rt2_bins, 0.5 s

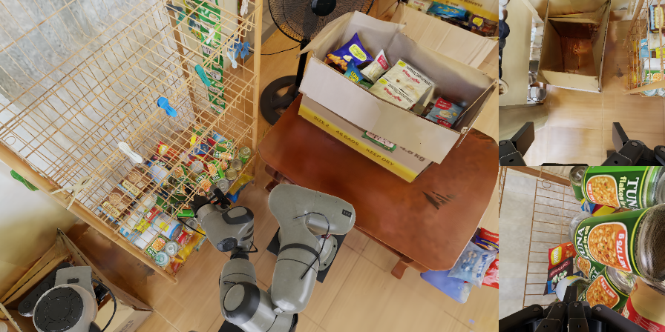R 469 -189 472, 82 -41 -41, -44 2 -90, 1. L 350 311 838, 28 13 -95, -7 -99 -15, 88. Camera -14 133 1757, 22 -37 -90, -85 -52 0

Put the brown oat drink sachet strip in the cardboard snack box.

0 163 124 135 161 92 104 250 128 128 128 128 128 128 0
